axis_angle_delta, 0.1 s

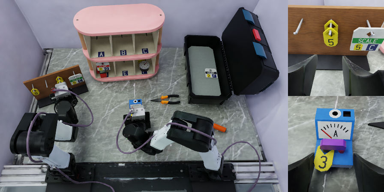R 269 23 36, 97 9 -24, 10 -99 5, 63. L 352 367 123, 91 40 -3, 40 -92 0, 41. Camera -185 13 961, 52 -3 -85, -2 -100 2

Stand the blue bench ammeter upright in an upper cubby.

right position: 2.6 1.4 5.8; rotation: -0.02 -0.85 0.52 2.9; gripper: 2.2
left gripper: 4.2
